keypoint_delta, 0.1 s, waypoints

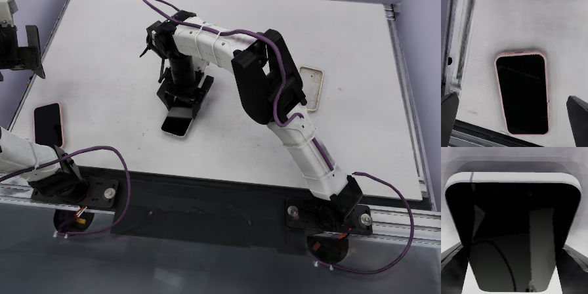R -102 679 419, 1 100 -2, 94 -1 -34, 72. L -488 556 446, -18 91 38, 98 12 18, 93. Camera 699, 0 91 41, 100 0 0

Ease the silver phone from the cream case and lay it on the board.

R501505501480500511524498493 L492550480525502480520526454
